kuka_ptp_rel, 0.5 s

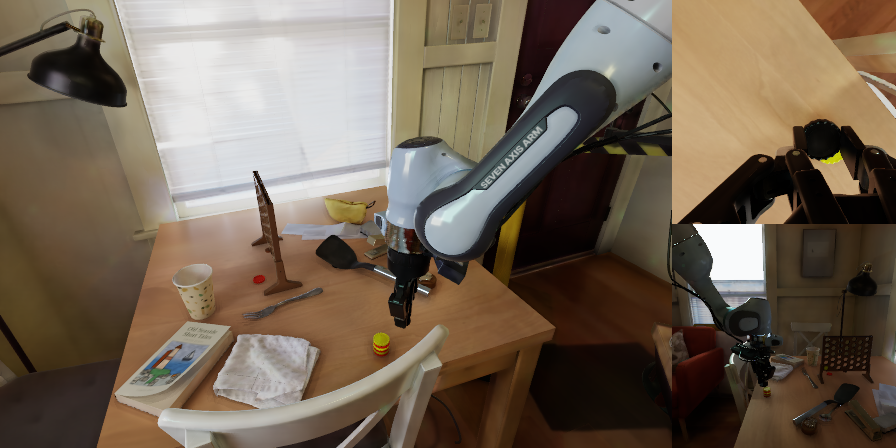R joints 5 21 -5 -125 5 148 -5, 567 -6 91, 3 2 -100, -2 100 2, 31. Camera 422 516 584, 42 -78 -47, -89 -45 -6

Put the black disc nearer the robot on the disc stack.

PTP_REL {A1 0.97, A2 2.10, A3 0.17, A4 3.29, A5 -0.04, A6 -1.06, A7 1.04}
GRIP(0.0)
